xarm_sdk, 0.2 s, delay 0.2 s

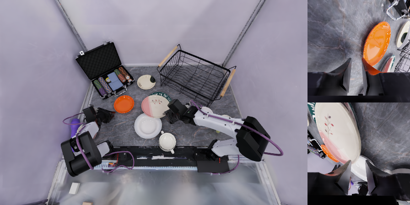R 224 -41 83, 46 26 -85, -74 -42 -52, 34. L 262 333 32, 71 -9 -70, 61 -43 67, 22. Camera -110 15 851, 49 3 -87, 1 -100 -3
right.set_servo_cartesian([224.4, -40.9, 82.5, -148.4, -0.1, -60.2])
right.set_gripper_position(342)
left.set_servo_cartesian([262.4, 332.6, 31.7, 136.3, -14.3, 67.9])
left.set_gripper_position(218)

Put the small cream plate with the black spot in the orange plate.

right.set_servo_cartesian([224.4, -40.9, 82.5, -148.5, 0.0, -60.3])
right.set_gripper_position(352)
left.set_servo_cartesian([250.4, 346.9, 84.9, 135.5, -14.8, 67.1])
